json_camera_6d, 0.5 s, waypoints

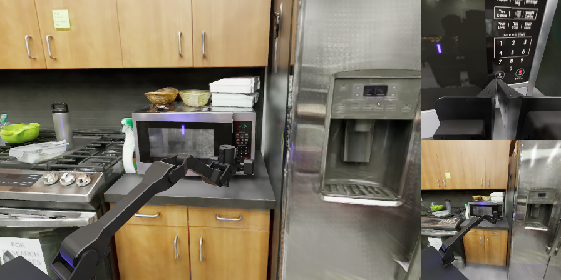R 105 92 1122, 27 -19 94, 96 8 -26, 0. Camera 501, -1 -96 -28
{"arm": {"position": [0.105, 0.092, 1.122], "rotation": [0.022, -0.979, -0.203, 0.962, 0.076, -0.261], "gripper": 0.000}}

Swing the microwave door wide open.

{"arm": {"position": [0.097, 0.094, 1.114], "rotation": [0.014, -0.979, -0.202, 0.964, 0.068, -0.259], "gripper": 0.000}}
